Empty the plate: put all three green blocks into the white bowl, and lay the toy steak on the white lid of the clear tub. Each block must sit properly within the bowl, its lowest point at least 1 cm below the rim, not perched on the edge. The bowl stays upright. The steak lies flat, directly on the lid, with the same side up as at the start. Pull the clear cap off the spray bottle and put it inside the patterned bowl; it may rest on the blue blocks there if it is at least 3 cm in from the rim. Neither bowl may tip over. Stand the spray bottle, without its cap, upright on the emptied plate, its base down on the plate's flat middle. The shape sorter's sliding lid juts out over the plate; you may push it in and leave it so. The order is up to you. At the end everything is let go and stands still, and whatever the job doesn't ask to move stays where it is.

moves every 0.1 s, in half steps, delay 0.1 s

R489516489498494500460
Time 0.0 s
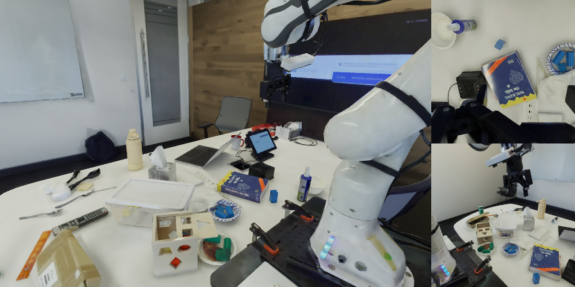C520 R559538460516598515422521442087e600453343

R479532479498488500460
R466554466496480500460
R458568456496472502469
R456576452496470502479
R455576448494468504488
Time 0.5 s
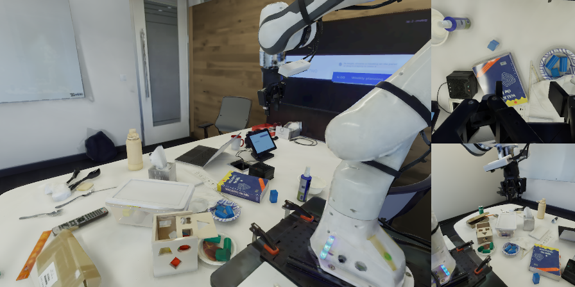C520 R554545456515598514427521435050e601453344

R455576446494468504500
R453574446494468506500
R453574446494468506500
R451574448494468506500
R451574448494468504500
